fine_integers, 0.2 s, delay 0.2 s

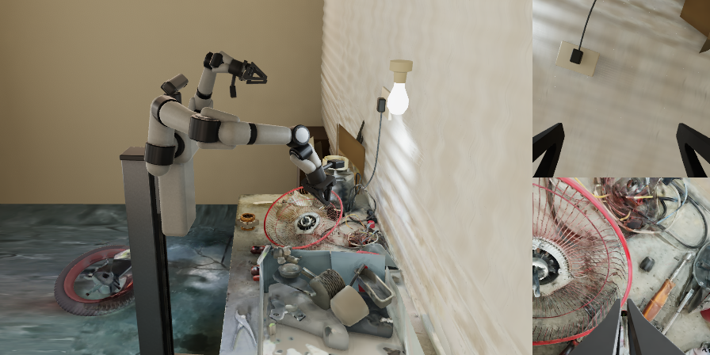R 514 -169 179, 34 20 -92, 68 -73 9, 5. L 273 242 498, 93 -2 -36, -9 95 -31, 89. Camera 475 -1756 837, -9 94 -34, 100 10 0
51449,-16940,17920,-27980,-11329,-6198,494,27330,24192,49786,-2998,19181,-2411,8892

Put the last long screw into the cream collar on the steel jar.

52020,-10568,18997,-26562,-14223,-6839,0,27330,24192,49786,-2998,19181,-2411,8892
